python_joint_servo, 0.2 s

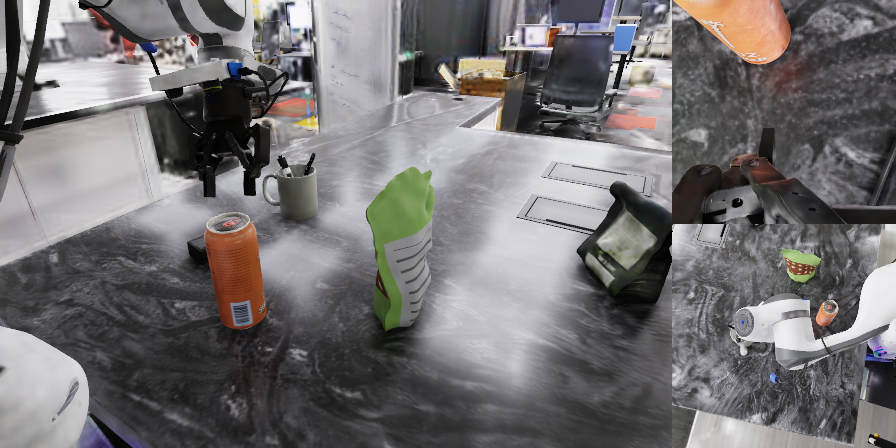R joints 23 0 4 -112 -6 85 10, 395 166 136, -36 -30 -88, -32 93 -18, 76. Camera 37 -379 409, 66 59 -47, 65 -76 -3
arm.servo_j([0.398, -0.001, 0.069, -1.946, -0.107, 1.475, 0.176])
arm.gripper.move(0.076)

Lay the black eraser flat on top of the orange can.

arm.servo_j([0.411, -0.096, 0.089, -2.079, -0.047, 1.700, 0.336])
